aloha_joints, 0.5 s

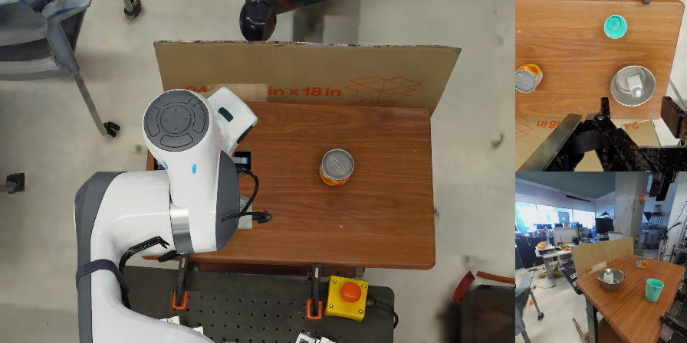R joints 4 -18 8 -142 1 130 4, 454 91 325, 13 0 -99, -12 99 -2, 53. Camera 185 -20 1291, 28 3 -96, 12 -99 0
[0.067, -0.314, 0.139, -2.473, 0.020, 2.270, 0.068, 0.60]

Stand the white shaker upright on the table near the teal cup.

[0.081, -0.018, 0.161, -2.350, -0.006, 2.399, 0.007, 0.60]
